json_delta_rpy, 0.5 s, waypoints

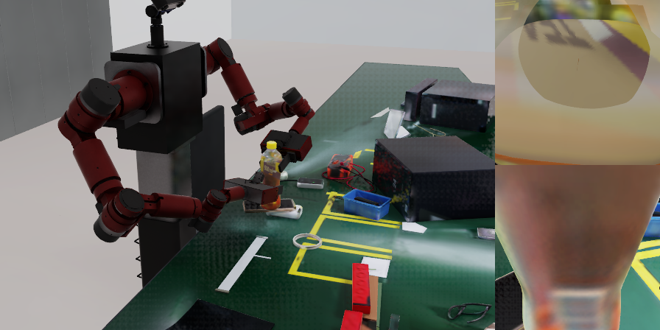R 404 -61 147, 24 95 -21, 97 -25 0, 78. L 409 -32 213, -18 -91 -38, -98 19 -1, 58. Camera 943 -1741 866, -32 88 -34, 94 34 0

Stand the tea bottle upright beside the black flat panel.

{"right": {"position": {"x": 3.8, "y": 18.5, "z": -3.4}, "rotation": {"roll": 0.1, "pitch": -0.1, "yaw": 0.1}, "grip": 0.92}, "left": {"position": {"x": 0.0, "y": 0.1, "z": -0.2}, "rotation": {"roll": -0.1, "pitch": 0.0, "yaw": 0.0}, "grip": 0.24}}
